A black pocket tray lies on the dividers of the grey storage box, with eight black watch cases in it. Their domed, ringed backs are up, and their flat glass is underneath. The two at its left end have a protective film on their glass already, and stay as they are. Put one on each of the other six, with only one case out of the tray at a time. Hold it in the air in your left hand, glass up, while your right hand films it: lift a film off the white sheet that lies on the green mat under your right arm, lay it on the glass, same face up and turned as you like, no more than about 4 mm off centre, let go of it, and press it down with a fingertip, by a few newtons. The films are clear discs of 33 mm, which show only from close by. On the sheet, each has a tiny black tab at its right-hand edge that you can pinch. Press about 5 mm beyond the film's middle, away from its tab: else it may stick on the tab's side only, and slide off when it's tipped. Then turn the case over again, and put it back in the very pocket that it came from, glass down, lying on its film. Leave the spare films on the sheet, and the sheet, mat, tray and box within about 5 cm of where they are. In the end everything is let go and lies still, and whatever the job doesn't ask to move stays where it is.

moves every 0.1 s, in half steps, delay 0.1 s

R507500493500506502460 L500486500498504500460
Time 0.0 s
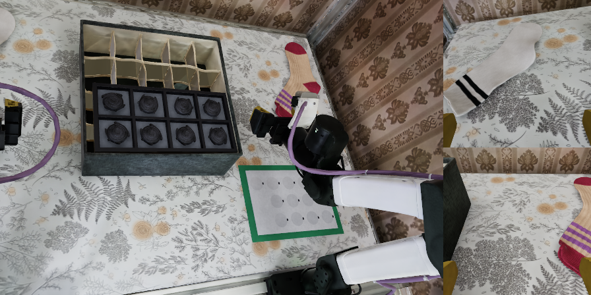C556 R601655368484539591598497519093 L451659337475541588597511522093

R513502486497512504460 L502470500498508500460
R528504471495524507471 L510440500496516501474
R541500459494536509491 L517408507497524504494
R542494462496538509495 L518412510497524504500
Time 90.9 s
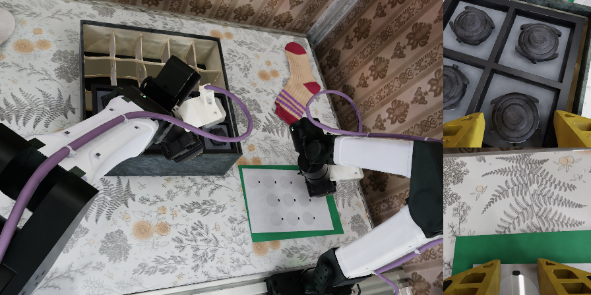C556 R647678335570571510514499401025 L547655338556576533551500414049

R500506498 L502506509
R500506498 L502508509
R500504498 L502510509498498502500
R500506498 L503512507
R500506498 L501514506
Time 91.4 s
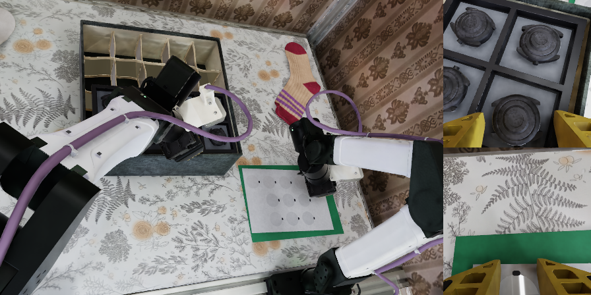C556 R647678335570571510514499401025 L547655339556576534551500414049

R500504498 L499516504
R500504498 L499514504
R500504498 L500514502
R500504498 L500514502
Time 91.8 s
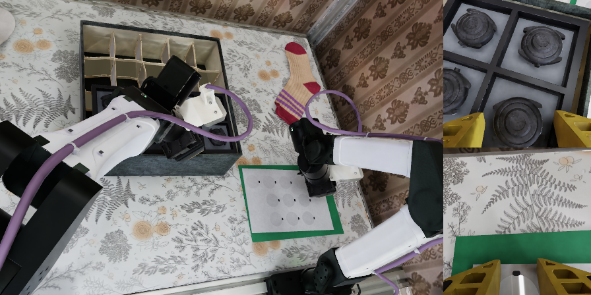C556 R647678335570571510515499401025 L548655339556575534552500414049

R500506498 L498514502
R500506498 L498514502
R500504498 L498512500
R500504498 L498510500
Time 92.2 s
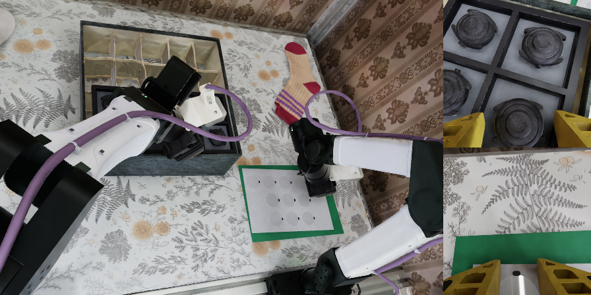C556 R647678335570571510515499401025 L548656339556575534552500414049

R500504498 L496510497
R500504498 L496508497
R500504498 L496508497
R500506498498500502475 L496508497497500504492
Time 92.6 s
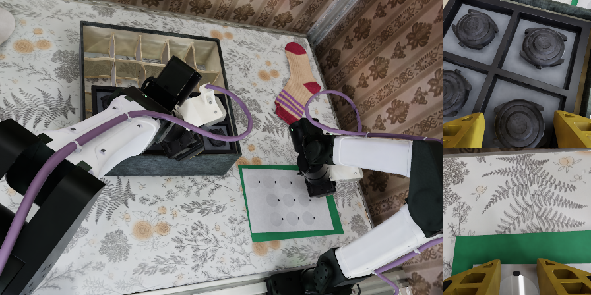C556 R647678335570571510515499401025 L548656339556575534552500415049

R500504498498500502475 L496508497497500504492
R499506496495502503491 L496506497497500504495
R496506497497502504495 L495504497
R496506497497502504495 L496504497
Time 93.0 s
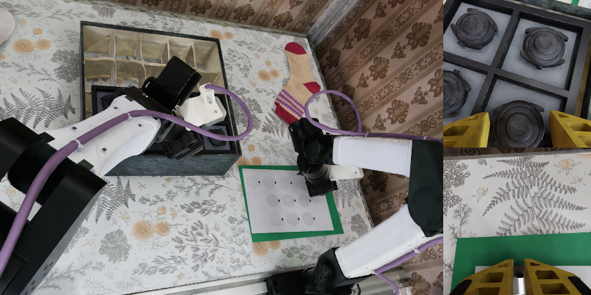C556 R648678335571570510515499401006 L548656340556576534552499415041

R496506497497500504495 L495504495
R496506497 L495504495497500504485
R496506497 L497504495497500504485
R496506497 L497504495497500504487
R496506497 L499502496500500502487
